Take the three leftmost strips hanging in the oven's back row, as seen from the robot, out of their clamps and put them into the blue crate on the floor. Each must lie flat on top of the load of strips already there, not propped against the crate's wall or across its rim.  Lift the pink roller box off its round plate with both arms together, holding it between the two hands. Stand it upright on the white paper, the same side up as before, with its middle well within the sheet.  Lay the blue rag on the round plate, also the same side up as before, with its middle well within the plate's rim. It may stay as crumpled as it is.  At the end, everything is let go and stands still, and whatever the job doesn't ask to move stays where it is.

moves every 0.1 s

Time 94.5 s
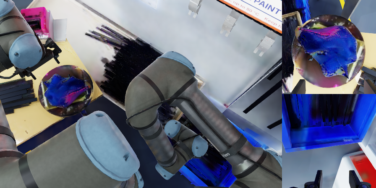C570 R584855300564575484553472580045 L420723346510599488422500437088

hold
hold
hold
hold
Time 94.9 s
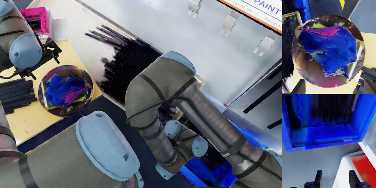C570 R584855300564575484553472580045 L420723346510599488422500437088

hold
hold
hold
hold
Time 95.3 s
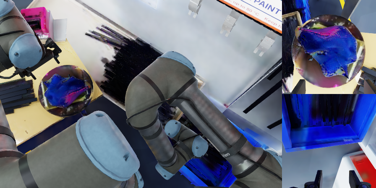C570 R584855300564575484553472580045 L420723346510599488422500437088

hold
hold
hold
hold
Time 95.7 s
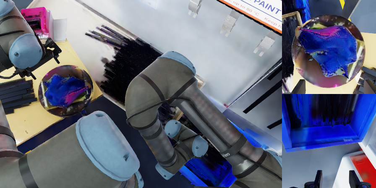C570 R584855300564575484553472580045 L420723346510599488422500437088

done
